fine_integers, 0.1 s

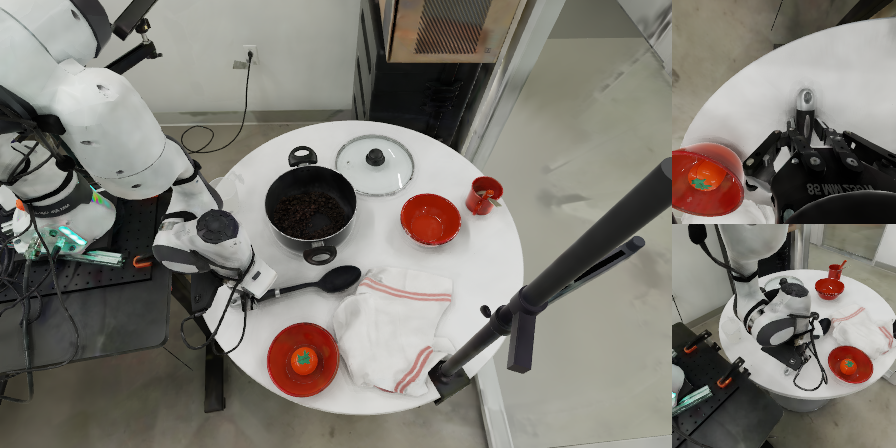R 363 -218 19, 0 0 -100, -3 100 0, 38. Camera 500 -614 939, 10 52 -85, 98 -18 0
36294,-21795,1913,-416,31397,-27,3755

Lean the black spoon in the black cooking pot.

36319,-21753,1907,-443,31407,-33,41
